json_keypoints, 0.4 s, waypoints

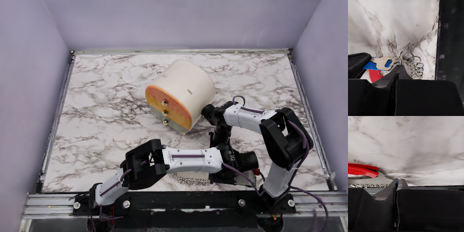R 156 -129 26, -28 6 -96, -16 -99 -1, 3. L 100 -114 32, 8 -14 -99, -98 16 -10, 2. Camera -164 38 965, 49 0 -87, -1 -100 0
{"right": {"points": [190.1, -136.1, 140.8, 158.1, -117.2, 26.1, 154.3, -140.4, 25.8]}, "left": {"points": [89.8, -97.2, 150.8, 88.6, -112.4, 31.2, 110.6, -115.9, 33.5]}}

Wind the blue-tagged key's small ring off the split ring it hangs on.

{"right": {"points": [190.8, -135.0, 142.8, 158.3, -117.4, 28.3, 155.0, -137.2, 27.9]}, "left": {"points": [89.8, -97.2, 150.8, 89.8, -112.6, 31.3, 109.4, -115.7, 33.4]}}
